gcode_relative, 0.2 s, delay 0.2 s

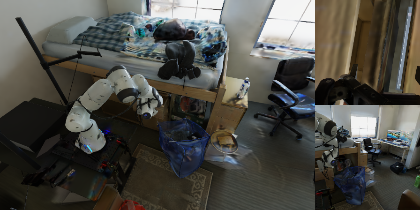R 577 -211 809, 90 28 -34, 32 10 94, 88. Camera -462 -648 1799, 69 24 -69, 33 -94 0

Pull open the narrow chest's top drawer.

G91 G1 X-0.3 Y0.1 Z-0.3 A0.0 B0.0 C0.0 S88.4
